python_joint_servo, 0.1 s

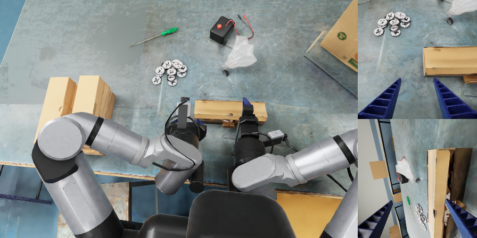R joints 71 -169 -79 -144 -27 97 128, 427 -83 114, 88 -3 -47, -47 1 -88, 103. L joints 57 161 79 -141 58 79 -32, 388 99 101, 71 2 -70, 2 -100 -1, 61. Camera 135 29 870, 31 13 -94, 10 -99 -10
right.servo_j([1.248, -2.949, -1.387, -2.506, -0.463, 1.696, 2.232])
right.gripper.move(0.103)
left.servo_j([1.000, 2.819, 1.382, -2.465, 1.014, 1.383, -0.563])
left.gripper.move(0.061)

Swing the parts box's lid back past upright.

right.servo_j([1.209, -2.909, -1.427, -2.494, -0.519, 1.653, 2.193])
left.servo_j([1.002, 2.897, 1.400, -2.421, 1.031, 1.401, -0.594])
left.gripper.move(0.060)
